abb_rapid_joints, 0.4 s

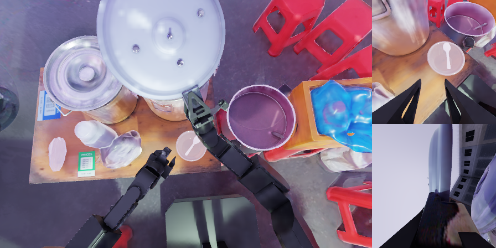R joints -51 -5 46 -66 -108 22 -22, 598 106 444, 69 32 65, 59 27 -76, 28. L joints 35 -54 -53 106 59 2 -42, 448 204 142, 53 -46 -71, -65 -76 0, 48. Camera 358 131 1068, 23 -1 -97, -8 -100 -1
T_ROB_R: MoveAbsJ [-50.9,-5.3,46.2,-66.2,-107.8,21.5,-22.4], vmax, fine, tool0;
T_ROB_R: g_MoveTo 28.5;
T_ROB_L: MoveAbsJ [34.7,-53.9,-53.2,105.7,59.1,2.0,-42.2], vmax, fine, tool0;
T_ROB_L: g_MoveTo 48.0;

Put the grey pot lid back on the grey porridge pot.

T_ROB_R: MoveAbsJ [-53.1,-5.1,47.3,-65.0,-107.6,25.2,-24.0], vmax, fine, tool0;
T_ROB_R: g_MoveTo 0.0;
T_ROB_L: g_MoveTo 48.1;
